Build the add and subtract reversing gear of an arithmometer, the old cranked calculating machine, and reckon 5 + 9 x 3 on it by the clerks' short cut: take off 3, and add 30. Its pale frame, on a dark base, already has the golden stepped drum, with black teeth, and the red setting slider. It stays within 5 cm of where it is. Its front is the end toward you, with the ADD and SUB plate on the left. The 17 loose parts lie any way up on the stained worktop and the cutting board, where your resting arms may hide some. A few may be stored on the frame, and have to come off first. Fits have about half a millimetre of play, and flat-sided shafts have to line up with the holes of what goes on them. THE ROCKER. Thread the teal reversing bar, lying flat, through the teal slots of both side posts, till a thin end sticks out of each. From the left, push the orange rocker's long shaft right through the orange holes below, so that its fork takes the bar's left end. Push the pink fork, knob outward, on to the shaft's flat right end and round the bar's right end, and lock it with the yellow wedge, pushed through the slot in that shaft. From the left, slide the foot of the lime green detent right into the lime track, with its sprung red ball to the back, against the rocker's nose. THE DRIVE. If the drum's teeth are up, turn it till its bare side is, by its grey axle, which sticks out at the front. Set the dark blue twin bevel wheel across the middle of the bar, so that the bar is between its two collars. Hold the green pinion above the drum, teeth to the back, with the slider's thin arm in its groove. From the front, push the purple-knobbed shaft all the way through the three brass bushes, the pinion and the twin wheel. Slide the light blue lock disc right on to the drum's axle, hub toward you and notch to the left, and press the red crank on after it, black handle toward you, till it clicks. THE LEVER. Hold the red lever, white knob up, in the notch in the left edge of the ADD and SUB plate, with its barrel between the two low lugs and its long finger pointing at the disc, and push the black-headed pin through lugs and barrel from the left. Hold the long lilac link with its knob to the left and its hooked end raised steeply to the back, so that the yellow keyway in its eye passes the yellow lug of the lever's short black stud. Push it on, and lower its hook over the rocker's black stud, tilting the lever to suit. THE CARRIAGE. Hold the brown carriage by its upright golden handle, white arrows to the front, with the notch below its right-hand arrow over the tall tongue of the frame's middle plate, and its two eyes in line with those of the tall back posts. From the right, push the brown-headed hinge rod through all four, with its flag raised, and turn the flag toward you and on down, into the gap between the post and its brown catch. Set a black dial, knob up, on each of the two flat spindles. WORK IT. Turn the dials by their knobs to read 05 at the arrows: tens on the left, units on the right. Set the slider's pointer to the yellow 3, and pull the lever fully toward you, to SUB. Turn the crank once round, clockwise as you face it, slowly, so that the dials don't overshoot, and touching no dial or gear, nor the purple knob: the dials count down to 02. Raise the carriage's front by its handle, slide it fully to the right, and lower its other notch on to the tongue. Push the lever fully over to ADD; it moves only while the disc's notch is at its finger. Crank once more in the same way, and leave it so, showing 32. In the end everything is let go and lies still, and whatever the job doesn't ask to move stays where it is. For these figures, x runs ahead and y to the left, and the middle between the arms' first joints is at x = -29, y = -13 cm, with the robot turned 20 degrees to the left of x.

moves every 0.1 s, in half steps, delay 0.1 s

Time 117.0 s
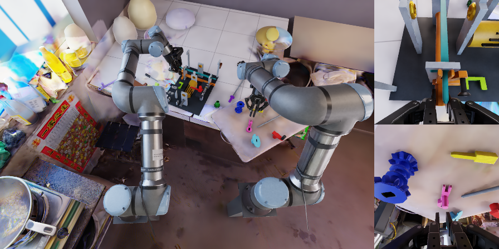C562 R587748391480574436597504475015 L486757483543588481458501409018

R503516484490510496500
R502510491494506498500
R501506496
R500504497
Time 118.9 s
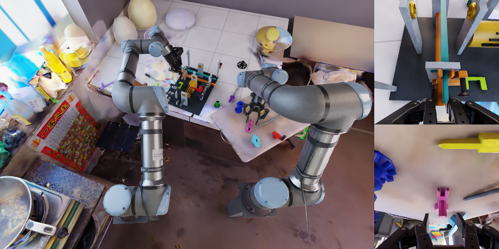C562 R586756384478571433595500469052 L486757483543588481458501409018

R491526474
R492524476
R492520479
R493516483
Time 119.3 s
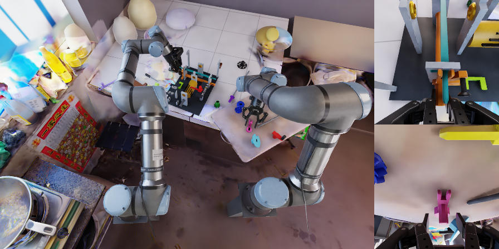C562 R585759381478571433595501469052 L486757483543588481458501409018

R495512488
R497508489
R497508492
R498504493
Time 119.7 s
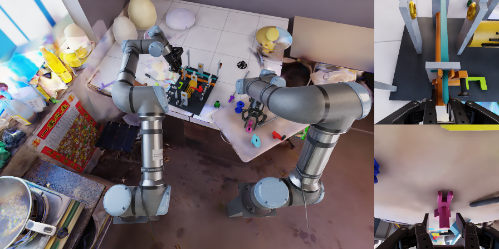C562 R584761379478571433595501469052 L486757483543588481458501409018

R498502496
R499500499500502500460
R500500500500502500460
R500500500500502500460
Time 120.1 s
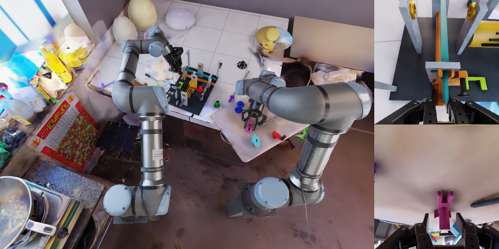C562 R584761378477571433595501469052 L486757483543588481458501409018

hold
R500500500500500500460
R500500500500500500470
R500500500500500500470
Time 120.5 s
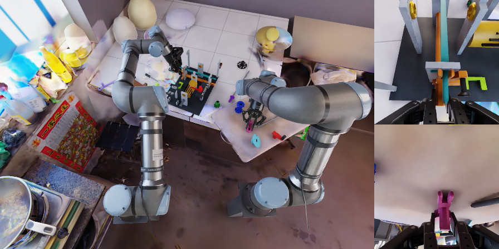C562 R584761378477571433595501468030 L486757483543588481458501409018

R500500500500500500470
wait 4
R500488500
R500476500
R500470500
R501462501
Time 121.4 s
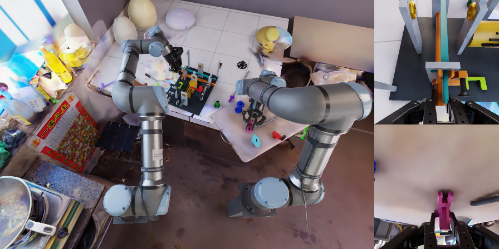C562 R584760378477571433595501468030 L486757483543588481458501409018

R500458503
R501460501
R500470503
R501480501
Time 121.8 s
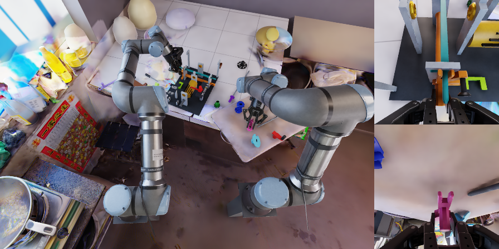C562 R584756378477571433595501468030 L486757483543588481458501409018

R499488501
R500494500
R499496501
hold
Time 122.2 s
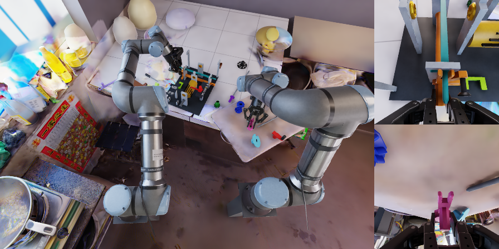C562 R584754378477571433595501468030 L486757482543588481458501409018

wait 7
R500498503503498503490
R498492511513494509490
R496482523527488521490
R492468539545480534490
R492452551561470546490
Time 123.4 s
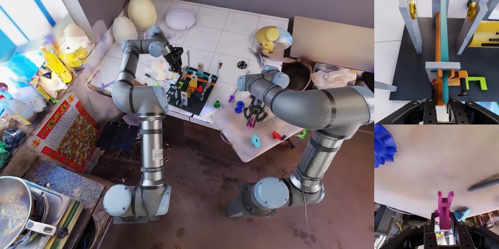C562 R584753380476573436595506470030 L486757482543588481458501409018

R490434563577462552490
R490416571590452556490
R490402574598446555490
R493390571602442551490
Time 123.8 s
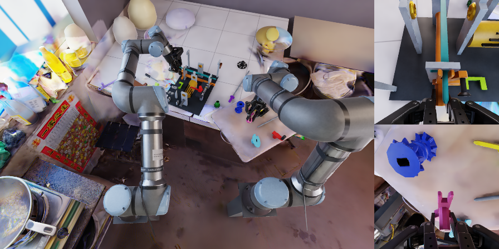C562 R582746387467583455594532490030 L486757482543588481458501409018

R494386564600442544490
R498390554593446534490
R498402541579454525490
R500424530560466516490
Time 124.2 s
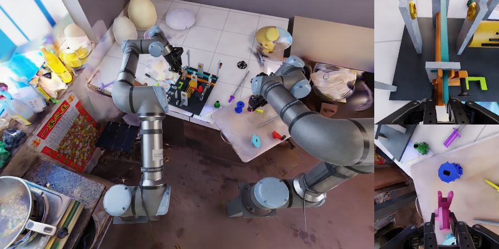C562 R581733395458589483584546528030 L486757482543588481458501409018

R501450517540478509490
R501472508523488504490
R502486504511494502490
R501494501504496501490
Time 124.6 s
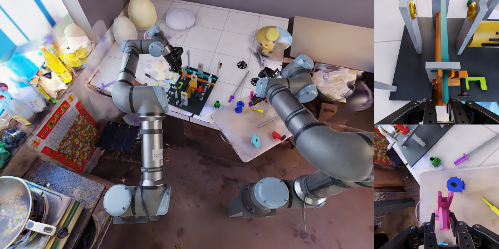C562 R581725398454589496578542546030 L486757482543588481458501409018

hold
hold
hold
hold
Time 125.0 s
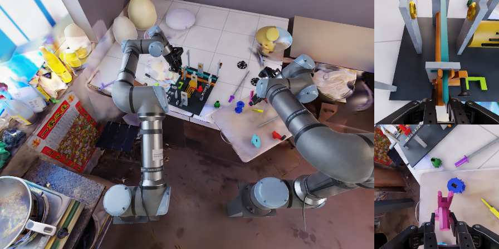C562 R581725398454589496577542548030 L486757482543588481458501409018

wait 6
R498504506503500500490
R491508522507498501490
R484518548514494502490
R473530575521488503490
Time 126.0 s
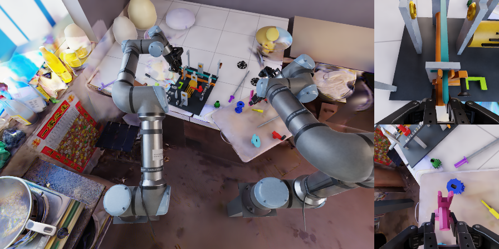C562 R582725399454589497577542548030 L486757482543588481458501409018

R462542603530482505490
R450552629537478506490
R439562647544474507490
R429572659549470508490
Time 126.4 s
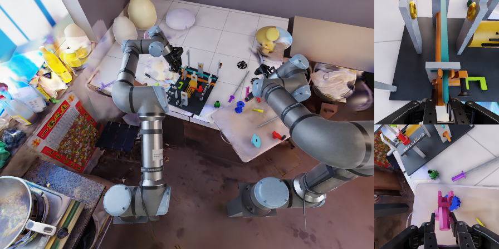C562 R577730411452588504573537557030 L486757482543588481458501409018

R420578662554468508490
R413584658557466508490
R408586649559464509490
R406586636559464509490
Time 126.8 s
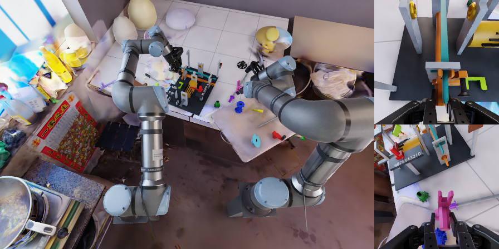C562 R569739430448584516564526573030 L486757482543588481458501409018

R407584620557466508490
R411580603553468507490
R419574583549472506490
R429564565543476506490
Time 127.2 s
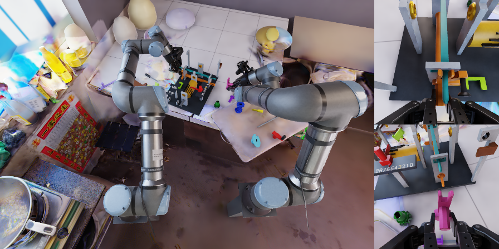C562 R558749445442577527552509585030 L486757482543588481458501409018

R442554547536480505490
R458538532527484503490
R471524520517490502490
R482514511510494501490
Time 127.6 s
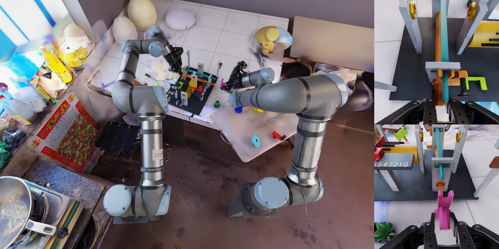C562 R550756452438571534544496590030 L486757482543588481458501409018

R490506505506496500490
R495504503
hold
hold
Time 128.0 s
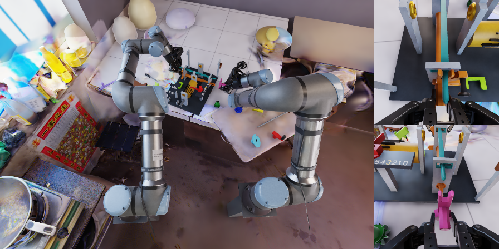C562 R549757453437570535543494590030 L486757482543588481458501409018

hold
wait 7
R493500502
R488500505
R485500505
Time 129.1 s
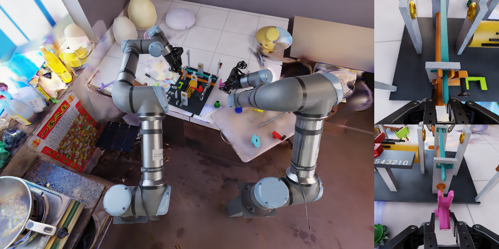C562 R549757453437570535542493590030 L486757482543588481458501409018

R482500508
R481500510
R481500510
R484500509
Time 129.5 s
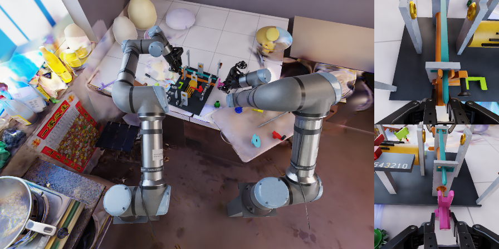C562 R547757454437570535542493590030 L486757482543588481458501409018

R485500508
R485500508
R486502506
R488502505
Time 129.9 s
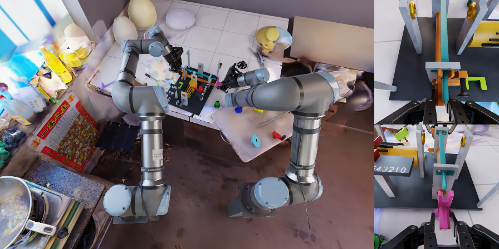C562 R545757455437570535542493590030 L486757482543588481458501409018

R489502503
R490500505
R490500505
R492500503
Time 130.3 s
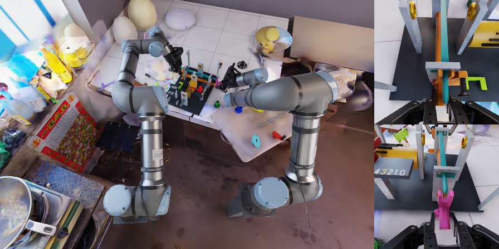C562 R543757456437570535542493590030 L486757482543588481458501409018

R492500503
R492502503
R492500503
R492500503
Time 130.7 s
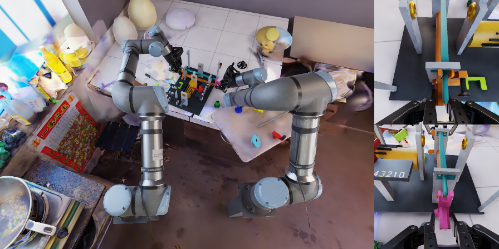C562 R542757456437570535542493590030 L486757482543588481458501409018

R492500503
R493500505
R492498503
R492498503
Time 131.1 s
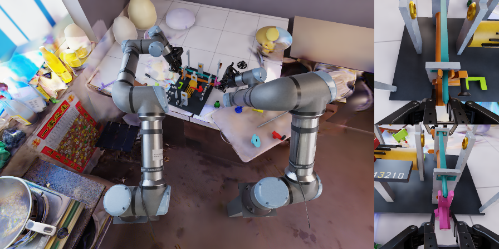C562 R542757456437570534542493590030 L486757482543588481458501409018

R490498505
R490498505
R489498503
R490498505
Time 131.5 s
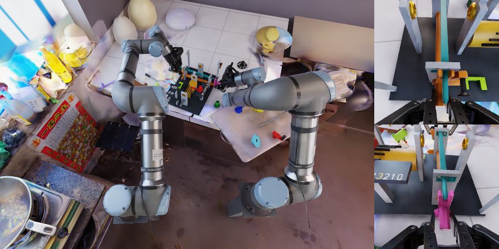C562 R541758457438570534542493590030 L486757482543588481458501409018

R492498503
R495498503
R496498502
hold
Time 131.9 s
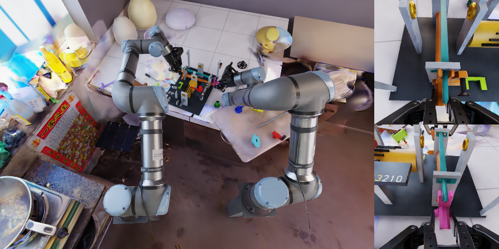C562 R540758457437570534542493590030 L486757482543588481458501409018

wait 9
R496498502
R492498503
R488498505
R488498505
R486498506
R486498506
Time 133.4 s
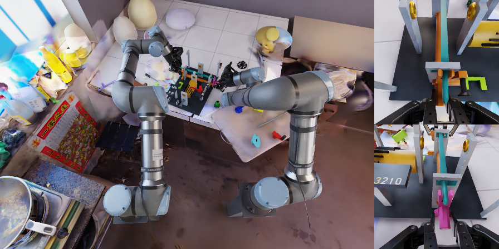C562 R539758458437570534542493590030 L486757482543588481458501409018

R486498506
R488498505
R488498505
R490498505
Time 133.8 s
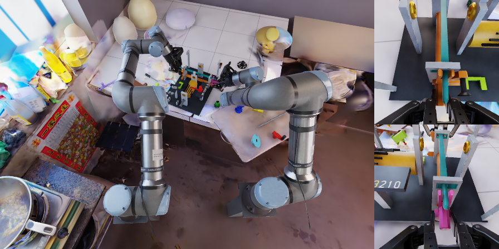C562 R538758458437570534542493590030 L486757482543588481458501409018

R490498505
R492498503
R492498503
R492498503
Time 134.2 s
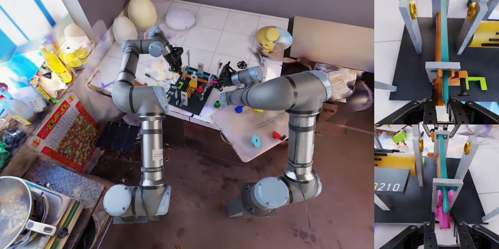C562 R537758459437570534542493590030 L486757482543588481458501409018

R490498505
R490498505
R490498505
R490498505
